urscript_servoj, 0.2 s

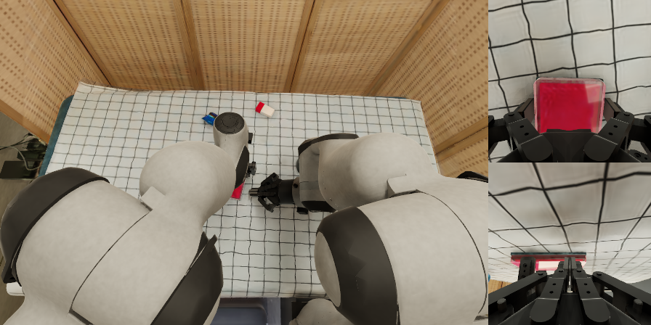R joints 28 18 -19 -151 100 125 -28, 377 -51 38, 13 79 -60, -99 17 2, 1. L joints -52 25 22 -134 -26 155 -44, 452 17 17, -1 -2 -100, -16 -99 2, 80. Camera 140 -12 874, 38 0 -93, 3 -100 1
servoj([0.4875, 0.3068, -0.3245, -2.6343, 1.7512, 2.1738, -0.4811]) # right
rq_move(251) # right
servoj([-0.9116, 0.4419, 0.3873, -2.3353, -0.4463, 2.7118, -0.7671]) # left
rq_move(16) # left

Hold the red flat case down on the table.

servoj([0.4839, 0.3367, -0.3229, -2.6229, 1.7817, 2.1551, -0.5200]) # right
rq_move(254) # right
servoj([-0.9098, 0.4433, 0.3876, -2.3281, -0.4442, 2.7055, -0.7643]) # left
rq_move(132) # left
